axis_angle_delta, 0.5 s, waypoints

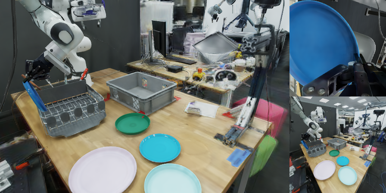R 226 422 277, -82 7 -57, -58 -16 80, 3. Camera 238 -531 540, 50 75 -43, 81 -58 -5

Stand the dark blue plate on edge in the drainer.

position: 0.9 -0.2 -2.3; rotation: -0.27 -0.95 -0.18 0.4; gripper: 0.0
